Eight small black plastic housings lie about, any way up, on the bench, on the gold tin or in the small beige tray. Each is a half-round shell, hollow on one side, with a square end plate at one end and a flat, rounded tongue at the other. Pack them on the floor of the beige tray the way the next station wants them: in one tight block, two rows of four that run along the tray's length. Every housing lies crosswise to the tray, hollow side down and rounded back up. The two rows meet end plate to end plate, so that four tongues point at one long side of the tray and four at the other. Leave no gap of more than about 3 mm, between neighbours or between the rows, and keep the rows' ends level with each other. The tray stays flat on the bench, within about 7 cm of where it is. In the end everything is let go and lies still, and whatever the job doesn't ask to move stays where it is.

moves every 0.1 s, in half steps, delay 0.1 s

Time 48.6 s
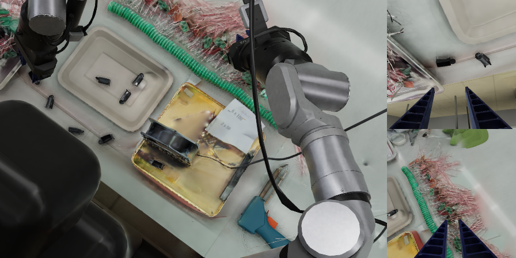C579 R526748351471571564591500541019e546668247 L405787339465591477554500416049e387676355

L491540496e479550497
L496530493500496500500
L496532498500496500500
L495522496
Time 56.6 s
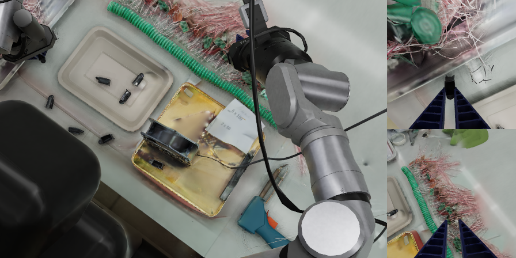C579 R526748351471571564591500541019e546668247 L408794354494599512589500545014e364678349

L546470497500528500500
L567476497502534499500
L570488498502532499500
L565494499500532500500
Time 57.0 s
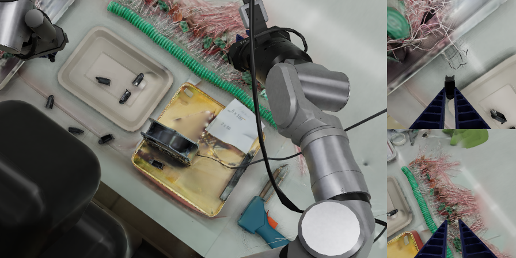C579 R526748351471571564591500541019e546668247 L419790353497599513597500524014e369679351

L559494503500532500500
L553498502500532500500
L549498502502532499500
L543500501502532499500
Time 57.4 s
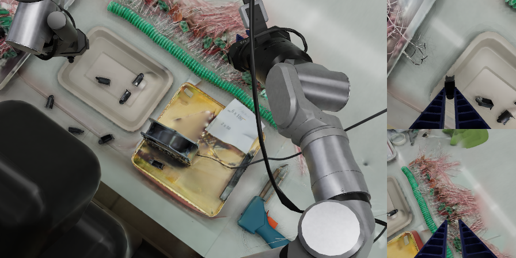C579 R526748351471571564591500541019e546668247 L430789352500599514600500500014e377681353

L539500501500532500500
L534502502500532500500
L532504501500530500500
L528506499500530500500
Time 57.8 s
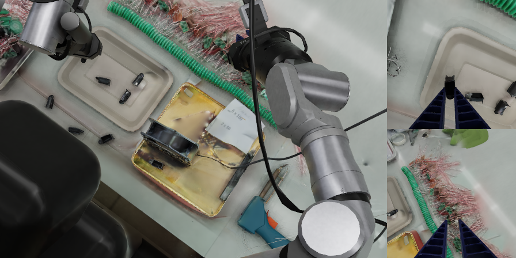C579 R526748351471571564591500541019e546668247 L437789352504599513597500476014e382682354

L526506500500532500500
L522508500500532500500
L520508502500532500500
L514510500500524500500
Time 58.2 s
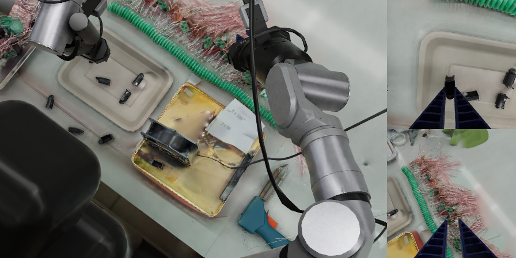C579 R526748351471571564591500541019e546668247 L442790352507599512588500453014e385683355

L514512500500516500500
L509516499500508500500
L506516501
L501516502
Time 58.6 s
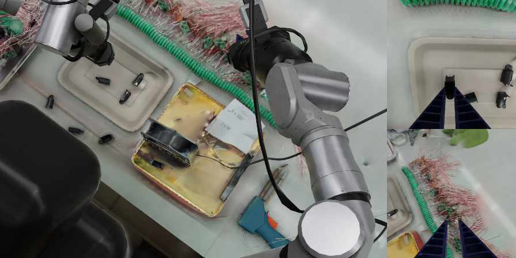C579 R526748351471571564591500541019e546668247 L445792352508599511585499447014e388684355

L500514500
L498514501
L498514501
L498512501
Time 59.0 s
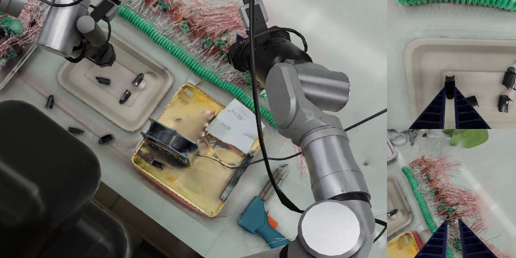C579 R526748351471571564591500541019e546668247 L445794352508599511585499447015e388686355

L500512500
L498510501
L497510499
L498510501
